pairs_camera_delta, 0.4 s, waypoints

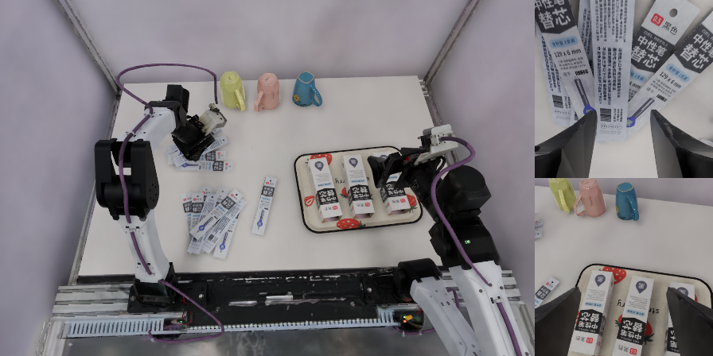R 275 -53 727, -32 -76 57, 95 -25 21, 83. L -233 -84 1011, 22 21 95, 57 76 -30, 48. Camera 907, -1 -46 -89

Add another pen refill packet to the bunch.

R: position x=+0 y=+0 z=+0 rotation rx=+0.1 ry=+0.0 rz=+0.0 | L: position x=-7 y=-8 z=+11 rotation rx=-0.2 ry=+3.4 rz=+2.4 grip=+1
